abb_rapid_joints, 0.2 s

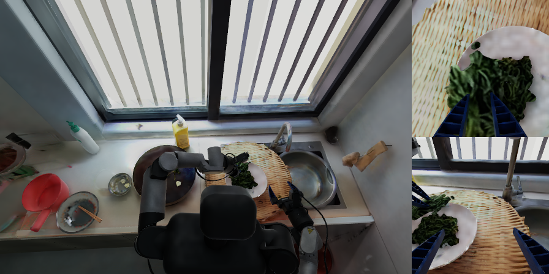R joints 38 -20 -30 -128 81 -40 26, 313 -355 149, 93 24 -28, 25 -97 -1, 102. L joints -102 28 -99 -82 -93 -32 -109, 432 -147 99, 25 -50 -83, -90 -43 -1, 29. Camera -99 30 1244, 55 1 -84, 2 -100 1
T_ROB_R: MoveAbsJ [38.2,-20.3,-30.1,-127.8,81.0,-40.3,26.2], vmax, fine, tool0;
T_ROB_R: g_MoveTo 102.2;
T_ROB_L: MoveAbsJ [-102.3,27.8,-99.5,-82.5,-93.4,-31.6,-109.1], vmax, fine, tool0;
T_ROB_L: g_MoveTo 29.4;

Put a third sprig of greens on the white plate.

T_ROB_L: MoveAbsJ [-98.0,20.6,-100.9,-74.6,-96.7,-29.5,-111.3], vmax, fine, tool0;
T_ROB_L: g_MoveTo 23.1;
